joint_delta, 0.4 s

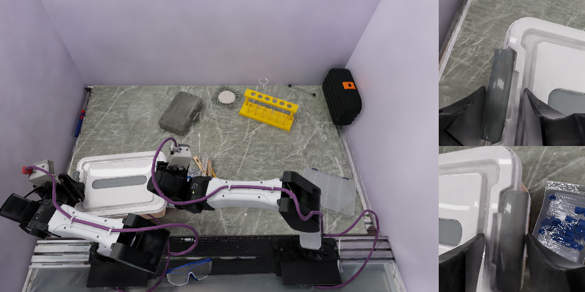R joints 76 110 83 -17 40 60, 203 166 156, 76 39 -53, 18 -90 -40, 47. L joints 74 46 34 -41 54 33, 173 445 163, 88 12 -46, 23 -95 20, 43. Camera -166 9 965, 52 -3 -86, -2 -100 2

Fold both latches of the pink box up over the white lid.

R508534565420528489488 L499503501499487494489
